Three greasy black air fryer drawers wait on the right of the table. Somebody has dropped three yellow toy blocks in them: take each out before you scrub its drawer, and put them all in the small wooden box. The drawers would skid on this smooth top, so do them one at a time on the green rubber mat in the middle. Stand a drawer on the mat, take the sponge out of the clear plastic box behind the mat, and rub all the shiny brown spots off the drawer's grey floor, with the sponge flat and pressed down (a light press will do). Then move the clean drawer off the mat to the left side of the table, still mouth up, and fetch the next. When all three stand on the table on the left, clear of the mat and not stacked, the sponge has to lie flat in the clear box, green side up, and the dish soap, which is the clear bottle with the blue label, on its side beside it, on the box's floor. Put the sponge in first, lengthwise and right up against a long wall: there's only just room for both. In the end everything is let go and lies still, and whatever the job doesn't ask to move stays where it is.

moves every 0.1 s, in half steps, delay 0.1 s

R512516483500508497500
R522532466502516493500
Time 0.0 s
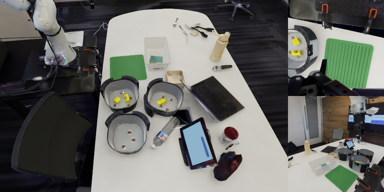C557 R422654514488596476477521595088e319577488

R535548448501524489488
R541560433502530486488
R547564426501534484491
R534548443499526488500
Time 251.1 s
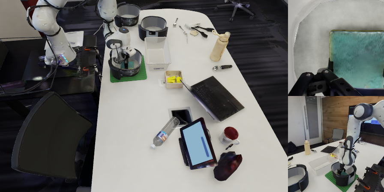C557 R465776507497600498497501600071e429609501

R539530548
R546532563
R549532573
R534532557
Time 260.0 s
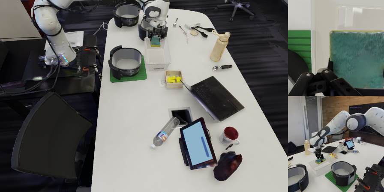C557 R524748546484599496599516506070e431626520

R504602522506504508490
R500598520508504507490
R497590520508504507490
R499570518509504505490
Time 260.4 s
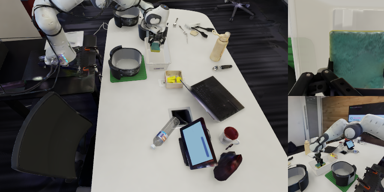C557 R524762547483598494598517504070e434639521

R499560518511502504490
R501550517511502504490
R499544518511504504490
R499536518512504503490
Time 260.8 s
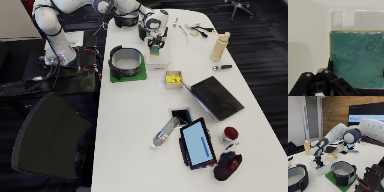C557 R523771547482598494598518504070e434646521

R498532517512504503490
R498528517512504503490
R496528518511504504490
R496528518511504504490
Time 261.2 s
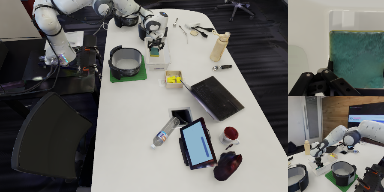C557 R523774547482598494598518504070e434650521

R496528518511504504490
R495528516511504504490
R495522516511504504490
R496516518511504504490
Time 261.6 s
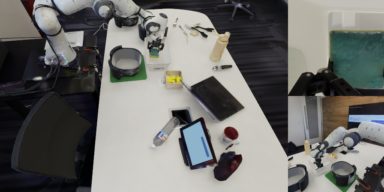C557 R523777547482598494598518504070e434652521

R498512517512504503490
R498510517511504504490
R495510516511504504490
R495510516511504504490
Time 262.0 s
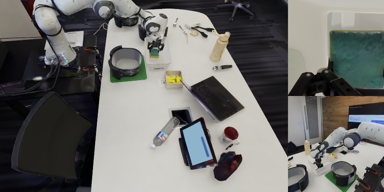C557 R523778547483598494598518504070e434653521

R495510514511502504490
R496508511508500504490
R495504509505498504490
R494504505
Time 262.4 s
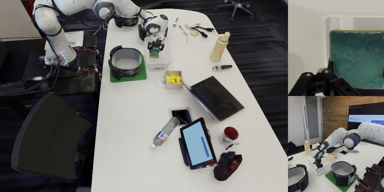C557 R523779548482598498598518502070e435654520

R494502505
R492502503
R494500502
R494500499
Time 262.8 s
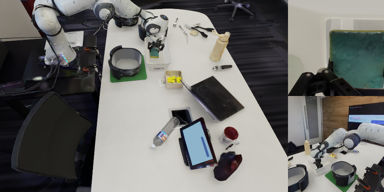C557 R523779549481598499598519503070e435655520

R494500499
R496500498
R496500498
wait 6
R500500497499500498517
R500500497499500498517
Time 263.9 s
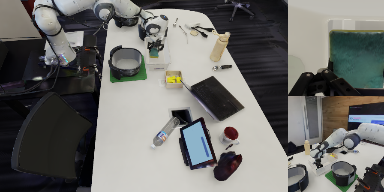C557 R523779549480598499598520504070e435655520

R500500497499500498517
R502498496499500498512
R508494497
R509492495
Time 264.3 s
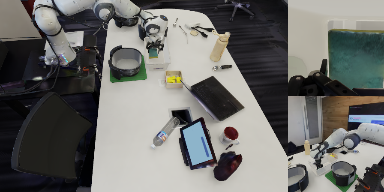C557 R521780549480598499598520504088e434655520

R509492498
R507492500
R506494501
R503494500
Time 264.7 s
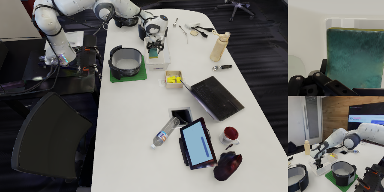C557 R522779549481598499598519504088e434655520

hold
hold
R497494500500500500491
R496490498500500500491
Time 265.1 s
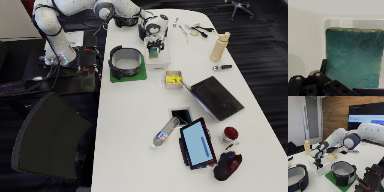C557 R523779549481598499598519504087e434654520

R494488499500500500481
R493486498500500500488
R489486499501500502476
R486488498500500503485
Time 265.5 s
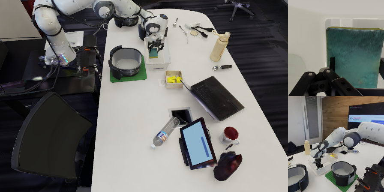C557 R523777549482598499598518504066e435652521

R489492499501500502486
R491496502
R493500500
R494502502
